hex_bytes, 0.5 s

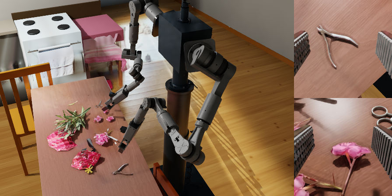R -266 1206 1666, -71 69 12, 17 0 99, 57. L -114 1103 1185, -35 92 15, 40 0 92, 65. Base. Camera 1261, 0 56 83, 100 0 0

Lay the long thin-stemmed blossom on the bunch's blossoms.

7E685B8268098048074158008008008008008002D2800800800
